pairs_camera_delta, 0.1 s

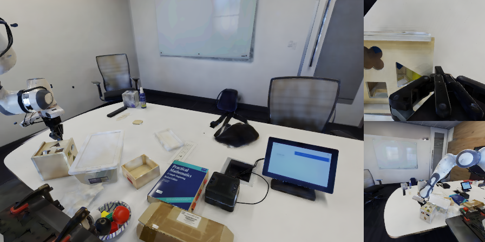R -656 113 980, 3 89 45, -26 -43 87, 0. Camera 647, -3 -89 -46

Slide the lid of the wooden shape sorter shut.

position x=+2 y=-5 z=-20 rotation rx=+0.4 ry=-0.2 rz=+0.3
